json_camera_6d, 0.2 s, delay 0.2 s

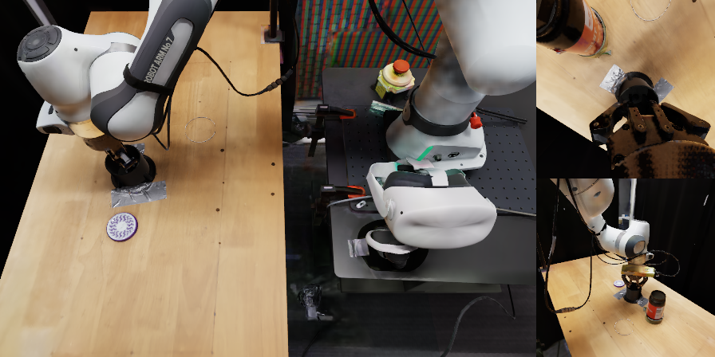R -323 -31 782, 0 46 89, 72 61 -32, 26. Camera 729, 0 -45 -89
{"arm": {"position": [-0.323, -0.031, 0.782], "rotation": [0.689, -0.645, 0.330, 0.724, 0.612, -0.317], "gripper": 0.026}}

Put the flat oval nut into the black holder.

{"arm": {"position": [-0.322, -0.033, 0.780], "rotation": [0.692, -0.643, 0.330, 0.722, 0.614, -0.319], "gripper": 0.027}}
